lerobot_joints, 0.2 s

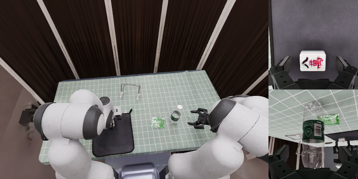R joints -13 3 -35 -152 59 107 -20, 338 -355 146, 38 78 -50, -90 44 1, 85. L joints -12 7 3 -162 -1 168 29, 361 196 30, 0 0 -100, -99 -15 0, 76. Camera -85 20 1101, 57 0 -82, -2 -100 -2
{"right_j1.pos": -13.1, "right_j2.pos": 3.1, "right_j3.pos": -34.7, "right_j4.pos": -151.7, "right_j5.pos": 58.9, "right_j6.pos": 106.9, "right_j7.pos": -20.4, "right_grip.pos": 100, "left_j1.pos": -11.7, "left_j2.pos": 6.8, "left_j3.pos": 2.8, "left_j4.pos": -161.6, "left_j5.pos": -1.4, "left_j6.pos": 168.4, "left_j7.pos": 28.6, "left_grip.pos": 89}

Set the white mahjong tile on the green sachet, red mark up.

{"right_j1.pos": -13.1, "right_j2.pos": 3.1, "right_j3.pos": -34.7, "right_j4.pos": -151.7, "right_j5.pos": 58.9, "right_j6.pos": 106.9, "right_j7.pos": -20.4, "right_grip.pos": 99, "left_j1.pos": -11.7, "left_j2.pos": 6.8, "left_j3.pos": 2.8, "left_j4.pos": -161.6, "left_j5.pos": -1.4, "left_j6.pos": 168.3, "left_j7.pos": 28.5, "left_grip.pos": 42}
